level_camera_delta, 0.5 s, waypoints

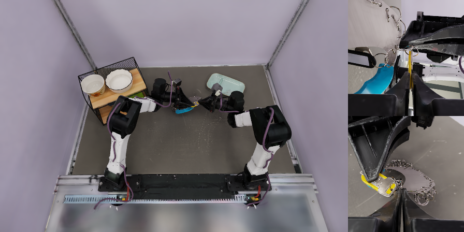R 112 843 556, -89 8 45, 45 2 89, 2. L 67 837 540, 99 16 2, 16 -99 2, 4. Camera 960, -3 87 49, 100 3 0

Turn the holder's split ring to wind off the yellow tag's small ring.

R501501502499499500498 L494497494500502500496
